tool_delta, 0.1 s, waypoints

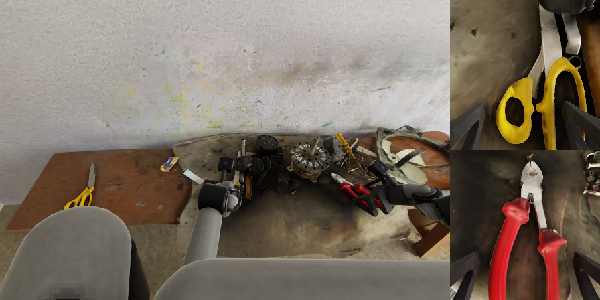R 435 624 400, -43 75 50, 77 2 64, 89. L -9 626 413, 11 80 59, 98 1 -20, 73. Base. Camera 643, -1 72 70, 100 1 0

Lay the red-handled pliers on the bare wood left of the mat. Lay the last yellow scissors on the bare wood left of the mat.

R499501503500500500439 L497498503500500499439
